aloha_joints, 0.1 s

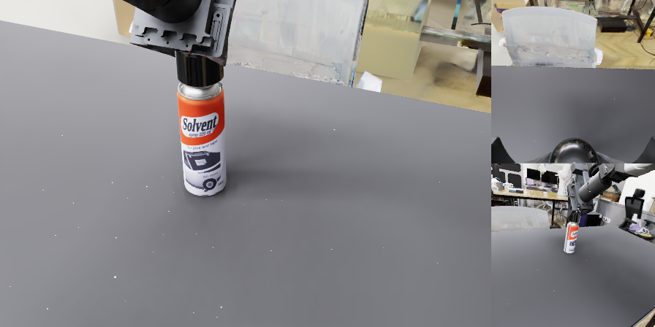R joints 7 124 108 -19 0 0, 589 69 180, 81 9 -58, 12 -99 0, 48. Camera 75 -237 495, 71 34 -61, 44 -90 0
[0.116, 2.165, 1.878, -0.333, 0.000, 0.001, 0.65]

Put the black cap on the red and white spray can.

[0.117, 2.169, 1.819, -0.303, 0.008, 0.007, 0.09]
